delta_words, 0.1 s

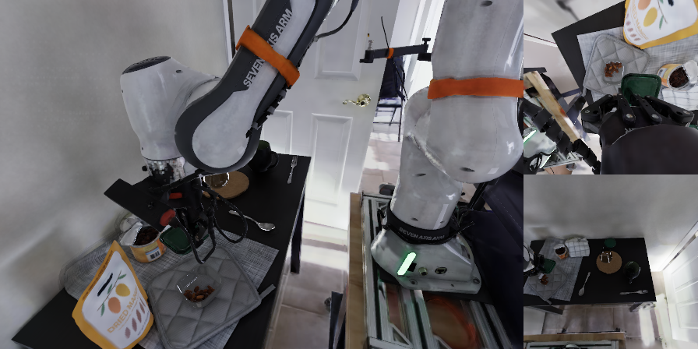R -154 399 376, 2 100 1, -81 1 59, 12. Camera 547, -2 54 84, 100 3 0

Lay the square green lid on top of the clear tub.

R right 18 down 5 near 34 cw 2 tipleft 1 close 12
